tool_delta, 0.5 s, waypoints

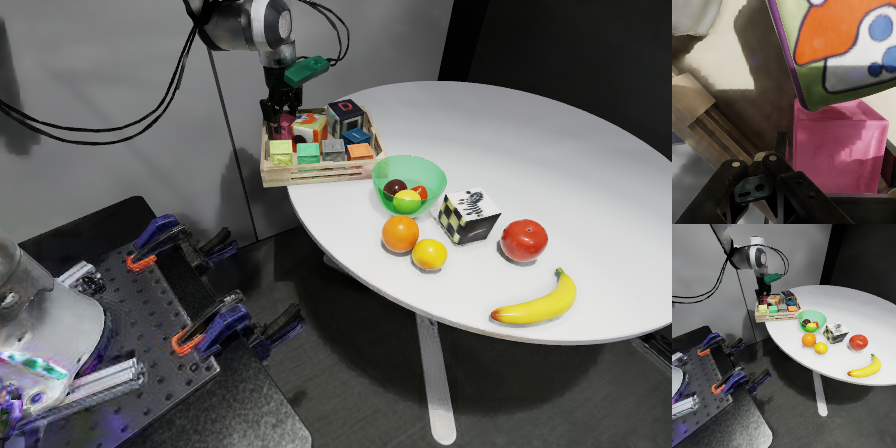R -138 457 834, 0 100 0, -56 0 -83, 63. Camera 493, 0 71 70, 100 0 0

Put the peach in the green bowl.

R515515427500500500501
